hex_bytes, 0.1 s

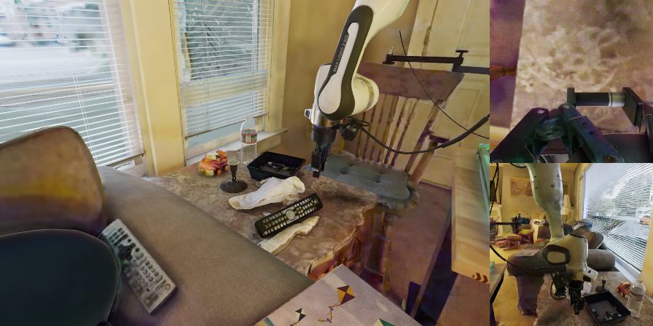R 252 414 842, 1 100 2, -49 2 -87, 50. Camera 476, 0 42 91, 100 -1 0

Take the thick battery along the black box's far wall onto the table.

80780385C800800800E20
